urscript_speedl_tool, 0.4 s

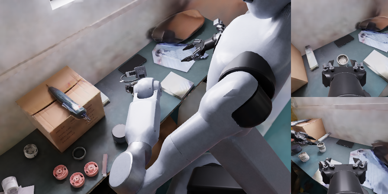R 183 829 1042, -80 58 14, 18 1 98, 90. L -44 882 884, -17 64 75, 97 -3 24, 69. Camera 1018, 0 74 68, 100 0 0

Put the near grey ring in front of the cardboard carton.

speedl(in_tool([0.000, 0.000, 0.000, 0.00, 0.00, 0.00]), a=5) # right
rq_move(0) # right
speedl(in_tool([0.007, 0.015, 0.010, -0.03, -0.01, 0.01]), a=5) # left
rq_move(55) # left
